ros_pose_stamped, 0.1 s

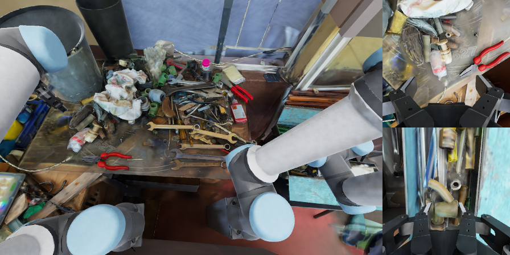R 191 -575 -57, 0 0 -100, -99 13 0, 37. L 371 414 264, 0 0 -100, -66 -75 0, 85. Camera 18 1 706, 47 -5 -88, -7 -100 3
right_pose: {position: {x: 0.1907, y: -0.5753, z: -0.0574}, orientation: {x: -0.660, y: 0.751, z: 0.000, w: 0.003}}
right_gripper: {position: 0.0366}
left_pose: {position: {x: 0.3712, y: 0.4136, z: 0.2638}, orientation: {x: -0.936, y: 0.351, z: 0.000, w: 0.001}}
left_gripper: {position: 0.0849}

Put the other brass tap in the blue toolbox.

right_pose: {position: {x: 0.1909, y: -0.5733, z: -0.0655}, orientation: {x: -0.660, y: 0.751, z: 0.001, w: 0.003}}
right_gripper: {position: 0.0000}
left_pose: {position: {x: 0.3714, y: 0.4137, z: 0.2637}, orientation: {x: -0.936, y: 0.351, z: 0.000, w: 0.001}}
